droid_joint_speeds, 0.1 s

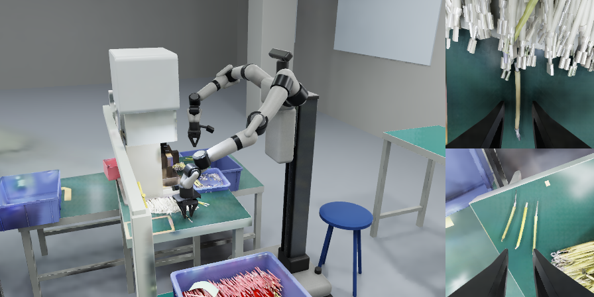R joints -36 80 -47 -111 -43 -44 -57, 357 -300 89, 0 -1 -100, 33 94 -1, 23. L joints -45 19 -27 -38 -42 6 -71, 557 326 13, -1 0 -100, -98 -18 1, 26. Camera 881 1718 824, -30 -89 -34, -95 32 0

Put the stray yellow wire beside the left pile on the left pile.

[0.00, 0.00, 0.00, 0.00, 0.00, 0.00, 0.00, 0.73, 0.10, -0.10, 0.33, 0.03, -0.34, -0.07, -0.03, 0.71]
